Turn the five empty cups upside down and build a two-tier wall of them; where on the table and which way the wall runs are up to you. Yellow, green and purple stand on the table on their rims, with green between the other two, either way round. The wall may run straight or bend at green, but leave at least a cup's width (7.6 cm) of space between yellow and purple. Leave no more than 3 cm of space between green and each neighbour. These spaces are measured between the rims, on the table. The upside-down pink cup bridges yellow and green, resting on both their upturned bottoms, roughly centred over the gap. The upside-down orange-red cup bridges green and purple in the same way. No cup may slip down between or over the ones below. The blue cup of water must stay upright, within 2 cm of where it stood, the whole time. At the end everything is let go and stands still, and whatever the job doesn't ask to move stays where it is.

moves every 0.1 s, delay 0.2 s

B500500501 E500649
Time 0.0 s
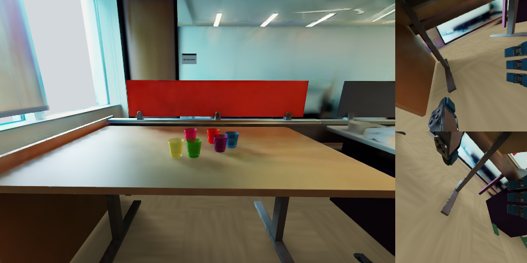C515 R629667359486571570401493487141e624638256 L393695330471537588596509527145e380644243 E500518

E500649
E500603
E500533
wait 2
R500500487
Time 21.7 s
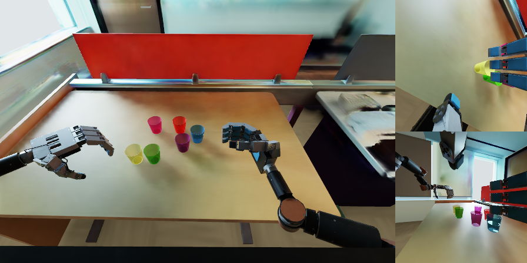C545 R532620357400500494505445416088e626628267 L397639343503600506534494594094e321569267 E500545

B516487500
B517487500
B517487500
B517487500
B517487500
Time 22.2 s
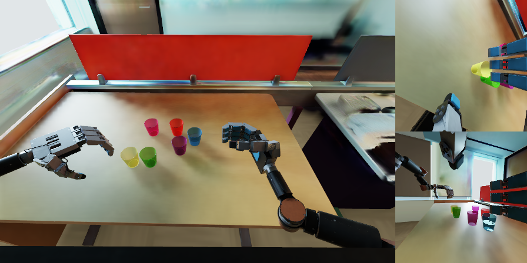C545 R531619357400500495505445416088e624627266 L396638344503600506534494594094e319567268 E500545

B517487500
B517487500
B516487500
B516487500
B516487500
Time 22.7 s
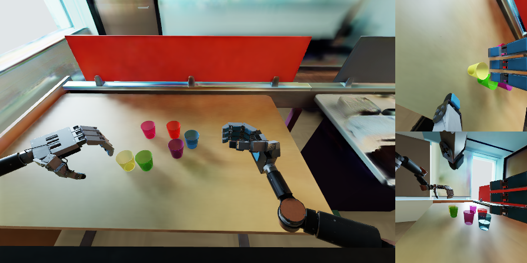C545 R528622360400500493506445416088e624631271 L394642345503600506533494594094e318571268 E500545

B517487500
B517487500
B517487500
B517487500
B517487500
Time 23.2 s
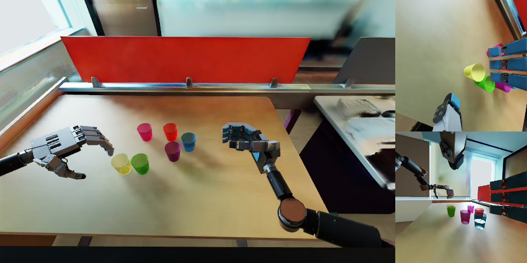C545 R530620359400500494505445416088e625628270 L396640346503600506534494594094e319569269 E500545

B517487500
B517487500
B516487500
B516487500
B516487500
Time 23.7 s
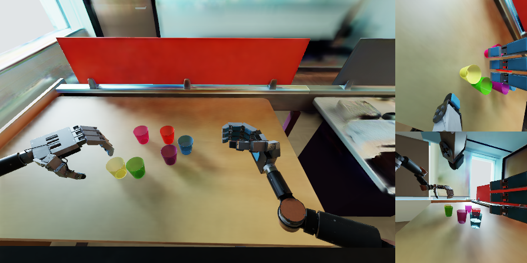C545 R531619358400500493506445416088e626628269 L396639343503600506533494594094e321568266 E500545

B517487500
B517487500
B517487500
B517487500
B517487500
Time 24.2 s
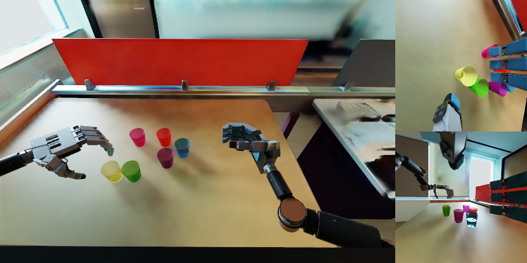C546 R535617357400500493506445416088e631625269 L401637342503600506532494594094e325566264 E500545

B517487500
B512490500
B508493500
B505495500
hold
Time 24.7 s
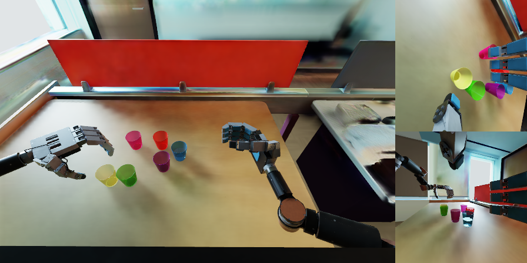C545 R532619356400500495505445416088e626627266 L397639343503600506534494594094e320568267 E500545

hold
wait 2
L501509499499495500500
L501519499499490500500
L502527498499489499500
L502533498499489499500
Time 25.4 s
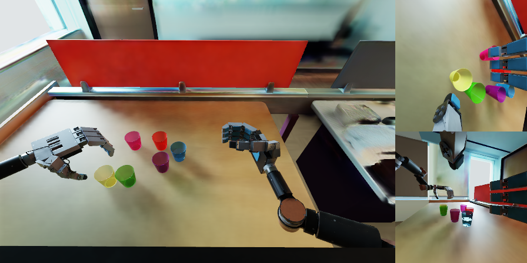C544 R531622362400500495504445416088e625630272 L396644350502600506529494595094e319573273 E500545

L502531497499494499500
L502527497
L501521499
L501516499
L501508503500500500460
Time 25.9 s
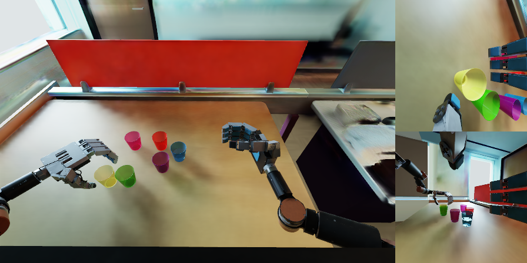C544 R531622362400500495504445416088e625630272 L397660350503600506517494598095e321582274 E500545

L501502506500500500460
L500500504500500500496
L500500501500500500489
hold
hold
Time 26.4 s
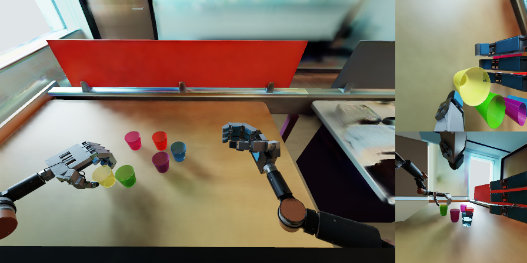C544 R531622362400500495504445416088e625630272 L397663351503600505517494598049e323585275 E500545

hold
hold
L500485500
L500470500
L500457501
L500448501
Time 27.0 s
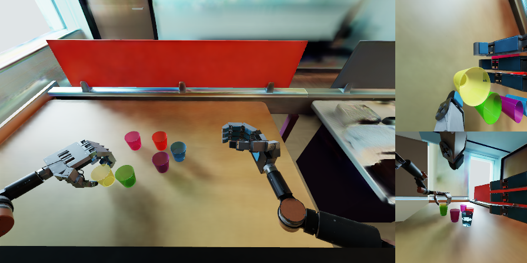C544 R531622362400500495504445416088e625630272 L397659351503600505517495598048e322582274 E500545

L513449503498498494500
L525453504496496488500
L535472503495494484500
L543489503494493481500
L545495503493494481500
